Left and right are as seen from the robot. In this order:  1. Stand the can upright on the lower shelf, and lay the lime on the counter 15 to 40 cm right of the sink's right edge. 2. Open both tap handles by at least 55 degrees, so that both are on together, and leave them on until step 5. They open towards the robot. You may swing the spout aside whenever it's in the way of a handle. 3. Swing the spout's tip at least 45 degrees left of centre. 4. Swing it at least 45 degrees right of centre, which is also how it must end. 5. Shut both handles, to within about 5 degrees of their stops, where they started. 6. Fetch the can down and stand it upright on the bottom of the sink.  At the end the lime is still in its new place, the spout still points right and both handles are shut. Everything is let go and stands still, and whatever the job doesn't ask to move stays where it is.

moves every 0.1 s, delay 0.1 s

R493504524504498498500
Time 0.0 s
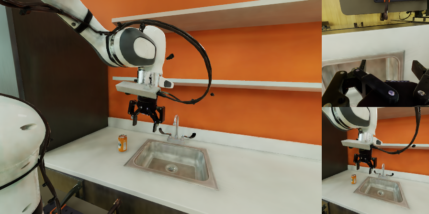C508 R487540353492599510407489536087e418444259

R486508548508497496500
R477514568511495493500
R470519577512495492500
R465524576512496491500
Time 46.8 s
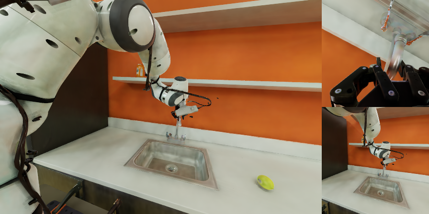C508 R545553454514580558408532477036e474461328

R530502521501473488500
R524500516503484493500
R517499511503493496500
R512498508503496497500
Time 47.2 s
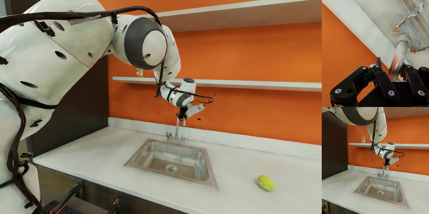C508 R550554458508580560419540458036e481467327

R510496505502498498500
R509496504
R509496503
R507497502
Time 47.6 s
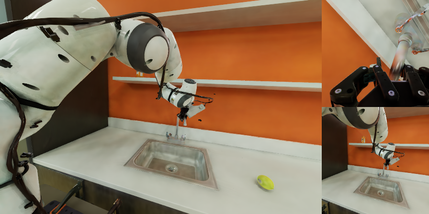C508 R551554459508579560420541457036e482469328

R505497501
R503498500
R502498499
R501498498
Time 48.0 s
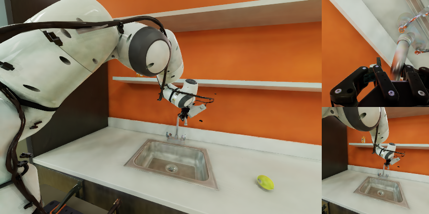C508 R552553459508579561420542457036e483470328

R500499498
hold
hold
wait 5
R499492485500503501524
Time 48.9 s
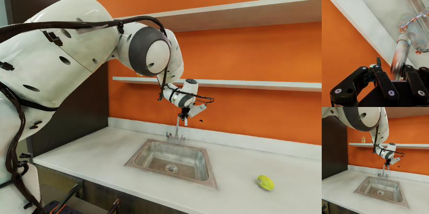C508 R553553459508579561420542457036e483469327

R498483472500505502524
R496476459500508504521
R490474452500510505512
R473496442501510506500
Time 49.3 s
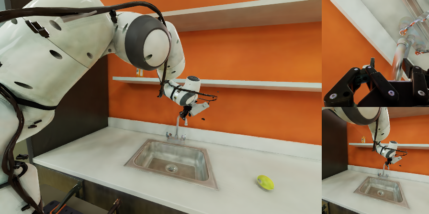C508 R556547452511578562418542461060e481465321

R458518434501509505500
R452552445501508505500
R454577457501508504500
R465592483502508503460
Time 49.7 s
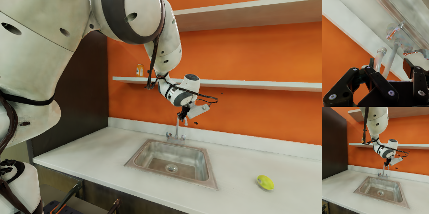C508 R547555436512577562413539469060e479459314

R475597505503507503460
R492586519504506503460
R507576526504505502460
R524548524503503501463
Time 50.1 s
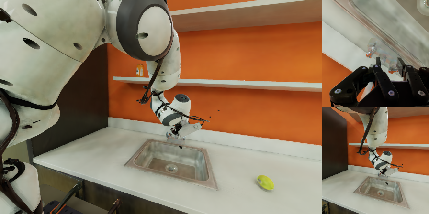C508 R541579436514576563410537475027e485467317

R537524521502502500473
R545508518501501500483
R545501516501500500493
R543502518
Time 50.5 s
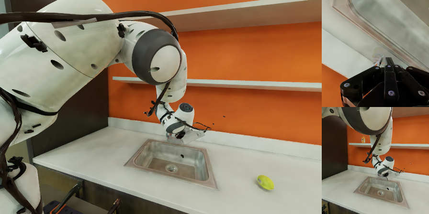C508 R552583439516575564410538478000e490476320

R541505521
R540510524
R540512527
R530513529
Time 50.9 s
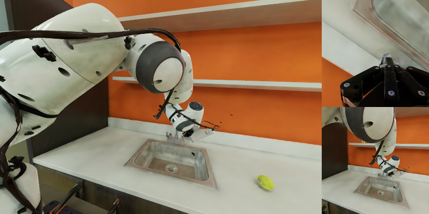C508 R564582442516575565410538478000e492481322

R521513529
R512513527
R507513524
R504513519
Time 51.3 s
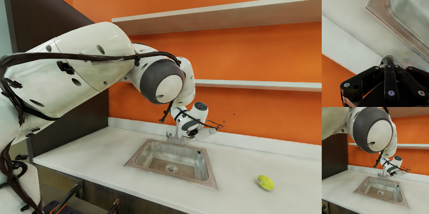C508 R570582448516574565411539477000e493486326

R502512516
R500512513
R499512511
R478509487496506503500
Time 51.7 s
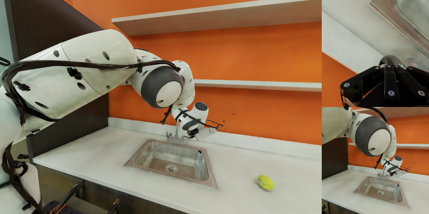C508 R571582450516574565411539477000e493487328

R457506465495512505500
R430505459493517506500
R409503455492521508500
R396503471491522508500
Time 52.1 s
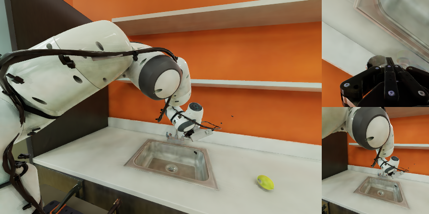C508 R563584446519575563408536484000e489482329

R392502487491522507500
R404499501493519505500
R417496510495516503500
R438496511497512502500
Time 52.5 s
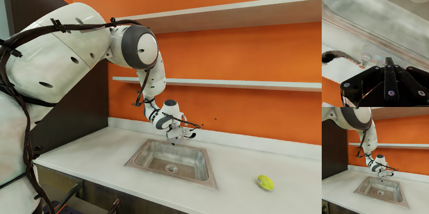C508 R530586447524582553404529499000e470467340

R454498510498509501500
R464500511499506501500
R467501514500505501500
R467501520500504501500
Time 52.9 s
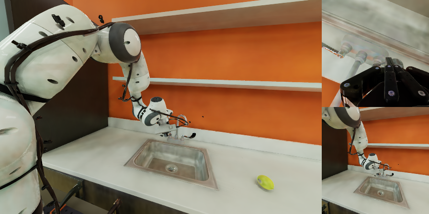C508 R518585452526583550404529502000e456463348

R466501526500503501500
R466501533500503501500
R468502538500503502500
R478505535500502502500
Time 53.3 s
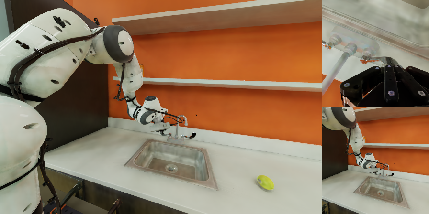C508 R510584457527582550404529503000e450464351

R487507530
R496508522
R500509517500503501500
R499508513500503501500
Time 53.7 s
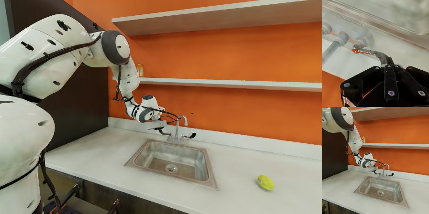C508 R507583465527582550404529503000e446466355

R497508510500503502500
R494508509
R494507507
R494507507
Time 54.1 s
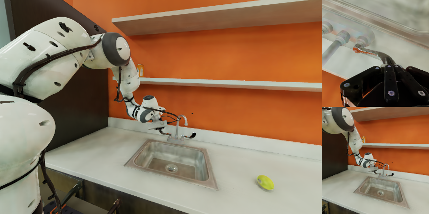C508 R508583466527582550404529504000e446467356

R494507506
R495506506
R496505505
R498503503
